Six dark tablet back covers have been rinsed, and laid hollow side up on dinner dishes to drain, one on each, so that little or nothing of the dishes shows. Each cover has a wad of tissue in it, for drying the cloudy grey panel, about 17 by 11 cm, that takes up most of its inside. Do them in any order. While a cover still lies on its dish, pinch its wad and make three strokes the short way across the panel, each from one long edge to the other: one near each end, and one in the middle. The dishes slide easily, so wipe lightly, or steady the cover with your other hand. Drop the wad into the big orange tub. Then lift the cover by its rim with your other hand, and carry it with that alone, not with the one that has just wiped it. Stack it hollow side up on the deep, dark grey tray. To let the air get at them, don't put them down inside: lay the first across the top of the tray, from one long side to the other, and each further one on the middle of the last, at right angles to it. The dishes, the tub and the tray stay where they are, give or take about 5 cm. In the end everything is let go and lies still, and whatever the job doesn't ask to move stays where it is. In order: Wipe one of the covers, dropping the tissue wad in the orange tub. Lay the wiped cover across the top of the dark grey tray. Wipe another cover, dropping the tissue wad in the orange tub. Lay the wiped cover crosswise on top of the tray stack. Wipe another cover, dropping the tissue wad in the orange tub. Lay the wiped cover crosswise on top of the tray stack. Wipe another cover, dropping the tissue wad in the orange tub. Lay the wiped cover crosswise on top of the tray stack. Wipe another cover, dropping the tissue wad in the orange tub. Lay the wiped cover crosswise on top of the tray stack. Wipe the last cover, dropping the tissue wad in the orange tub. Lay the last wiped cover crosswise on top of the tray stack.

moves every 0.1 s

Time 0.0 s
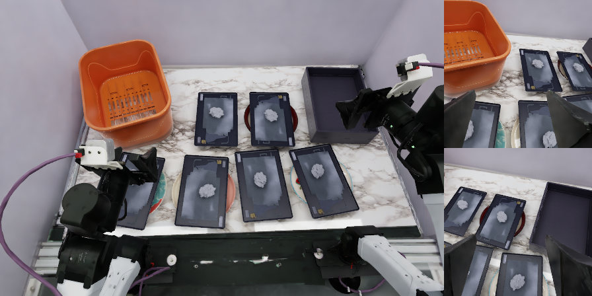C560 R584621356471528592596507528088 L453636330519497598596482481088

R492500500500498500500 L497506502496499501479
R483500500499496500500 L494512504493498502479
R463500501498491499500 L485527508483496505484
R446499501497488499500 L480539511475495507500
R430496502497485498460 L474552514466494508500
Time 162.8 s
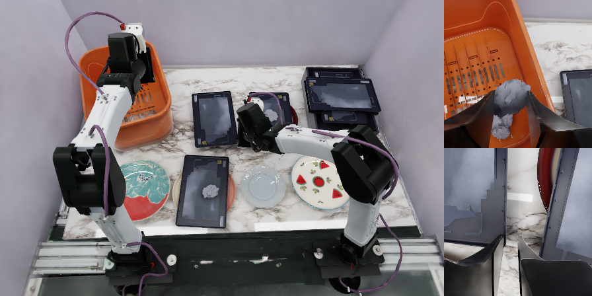C560 R522702377474577558597524511018 L441654410503546589600496498040

R497473542507506507500 L469513483495496501529
R495475562510507512500 L486508489497500501522
R497479576512508515500 L495507491497502501500
R497480579513508516500 L498507492497502501500
R494476576514508516500 L498507493497502501500
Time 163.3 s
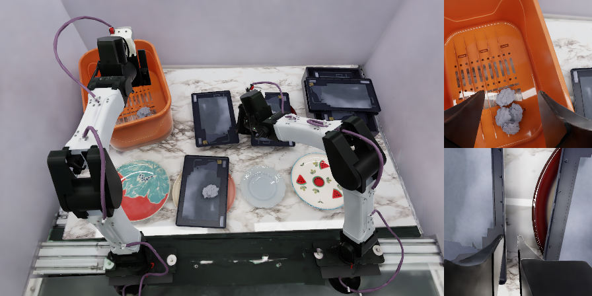C560 R521703392469573561594532508018 L436655408501547588600495501065

R493471560514506513500 L498507493497501501500
R494472545512505510500 L497507493497501502500
R497472532510505508500 L497506493497501502500
R499472528509505507500 L498505495
R500473528509506506500 L499503497
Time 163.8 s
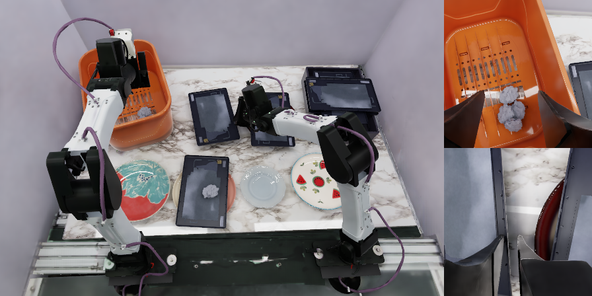C560 R519703399466570563592537509018 L435656407502548588600496500065

R501473527509506505500 L500503498
R502473528509506505500 L501503499
R502474527509506505500 L501502499
R502476524508506505500
R503485516506505503500
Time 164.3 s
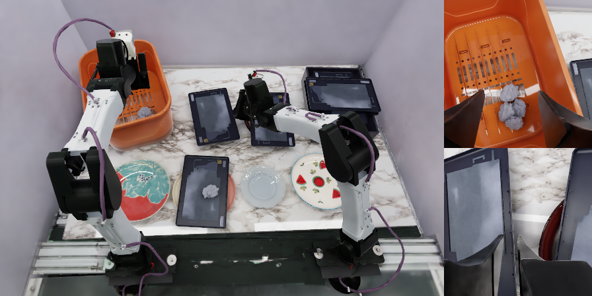C560 R519697405464564568591541509018 L435657406502549587600497500065

R503494508503503501500
R502499502
hold
R501502499
R501502499
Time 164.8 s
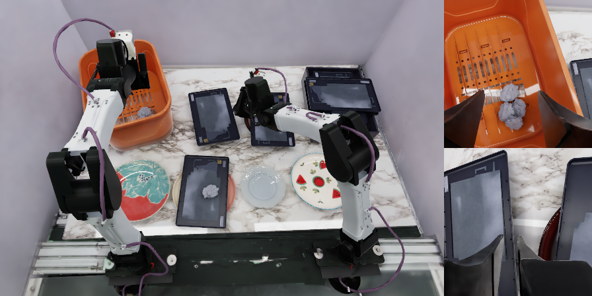C560 R519696406465562570591541508018 L435657406502549587600497500065

R500502499
R500502498
R500502498
R500502498
R500501499
R500502499
R498502500
R496502501499498500500
R493505504499495500500
R489507506500493500500
R489509506500492500500
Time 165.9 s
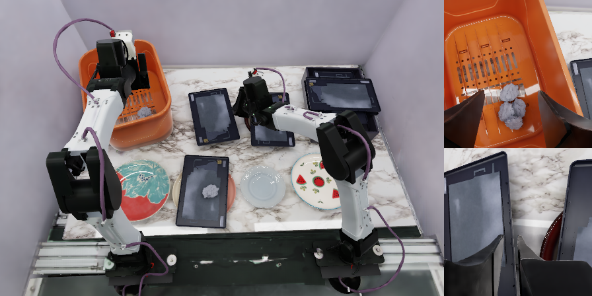C560 R518698408465563570591541509018 L435657406502549587600497500065

R490511505500491499500
R493509503500493500500
R494506503501494500500
R496503503502495501500
R496501503503496501500
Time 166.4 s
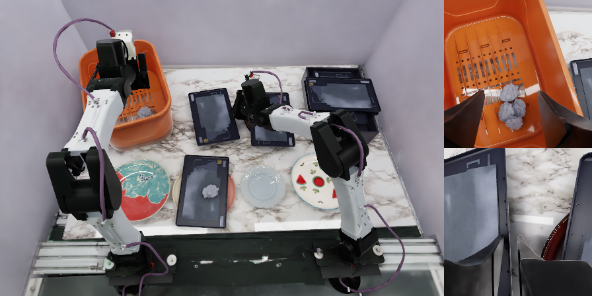C560 R517703408463564567591541511018 L435657406502549587600497500065

R496501502502496501500
R497503501502496500500
R498504500501496500500
R499504500501496500500
R499503499500496500500
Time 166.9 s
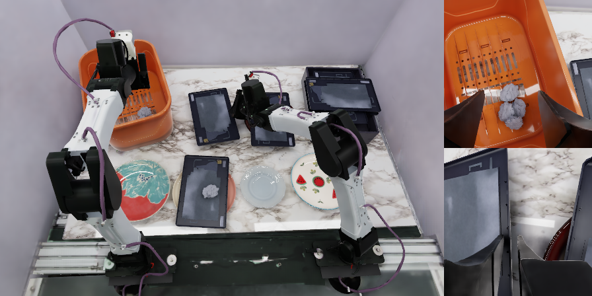C560 R516703409462563568590541512018 L435657406502549587600497500065

R499503499500497499500
R499503498500497499500
R499503498500497499500
R499502498500497499500
R499502498
R500502499
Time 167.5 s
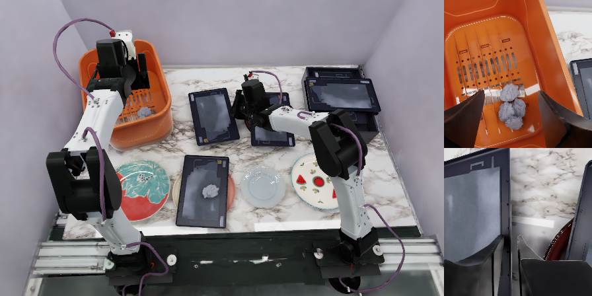C560 R516703409461562568590541515018 L435657406502549587600497500065

R500502499
R501502499
R501502499
R501502499
R501502499
R501502499
R501502499
R501502499500500500482
